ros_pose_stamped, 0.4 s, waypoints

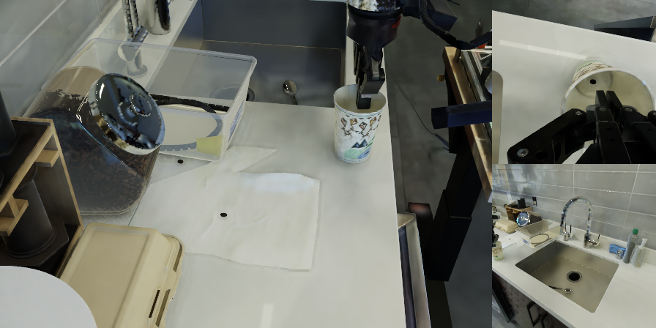R 390 367 278, -3 1 -100, -12 99 1, 7. Camera 492 1124 767, 9 -76 -64, -99 -11 -1
pose: {position: {x: 0.3903, y: 0.3672, z: 0.2776}, orientation: {x: 0.060, y: -0.998, z: -0.006, w: 0.015}}
gripper: {position: 0.0067}

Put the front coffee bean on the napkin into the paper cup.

pose: {position: {x: 0.3907, y: 0.3672, z: 0.2580}, orientation: {x: 0.068, y: -0.998, z: -0.001, w: -0.001}}
gripper: {position: 0.0001}
